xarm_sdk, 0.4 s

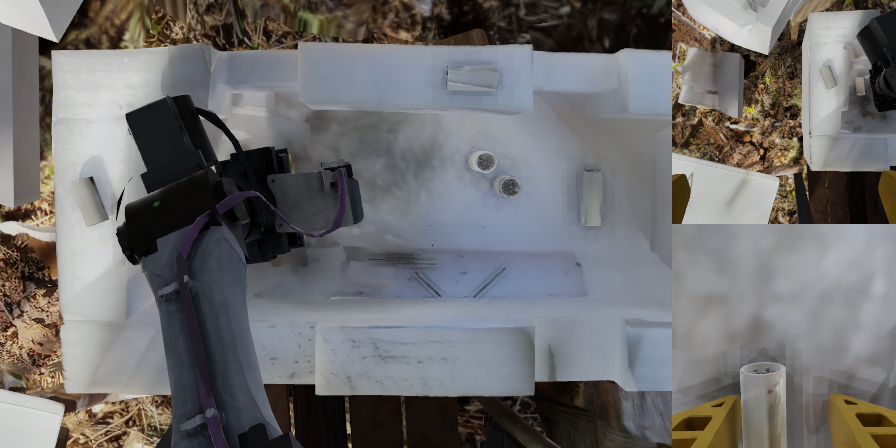R 385 -39 16, 5 -33 -94, -98 -17 1, 39. L 275 200 389, 48 2 -88, 1 -100 -1, 93. Camera 442 -113 869, -10 3 -99, 0 -100 -3
right.set_servo_cartesian([384.6, -38.7, 16.4, 179.6, -19.7, -79.9])
right.set_gripper_position(359)
left.set_servo_cartesian([274.9, 200.5, 389.1, -179.1, -28.7, 0.2])
left.set_gripper_position(850)

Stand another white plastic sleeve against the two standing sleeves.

right.set_servo_cartesian([387.1, -41.5, 20.5, 180.4, -12.8, -79.6])
right.set_gripper_position(364)
left.set_servo_cartesian([274.8, 200.5, 389.2, -179.1, -28.7, 0.2])
